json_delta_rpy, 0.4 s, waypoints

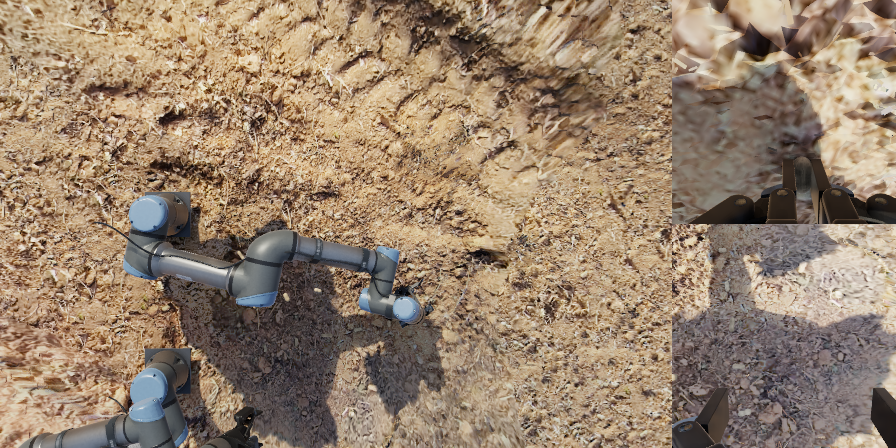R 379 -329 456, 47 3 -88, 1 -100 -2, 87. L 908 -96 29, 30 -25 -92, 85 51 14, 12. Camera 562 250 1991, 2 0 -100, 100 0 2

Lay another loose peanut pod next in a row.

{"right": {"position": {"x": 0.0, "y": 0.0, "z": 0.1}}, "left": {"position": {"x": 0.0, "y": 0.0, "z": -3.9}, "rotation": {"roll": 0.2, "pitch": 0.3, "yaw": -0.2}}}
